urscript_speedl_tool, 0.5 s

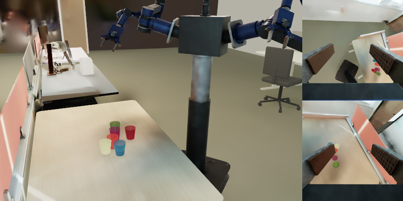R -287 274 1740, -37 65 -66, -92 -36 15, 75. L 607 186 1301, -30 82 -49, -94 -34 0, 75. Base. Head -47 46. Camera 893, 0 34 94, 100 0 0

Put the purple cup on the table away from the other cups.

speedl(in_tool([-0.039, -0.021, 0.038, 0.00, 0.00, 0.00]), a=5) # right
rq_move(0) # right
speedl(in_tool([-0.001, 0.000, 0.003, 0.00, 0.00, 0.01]), a=5) # left
rq_move(0) # left
set_base([0.000, 0.000, 0.000])
set_head([0.00, 0.00])
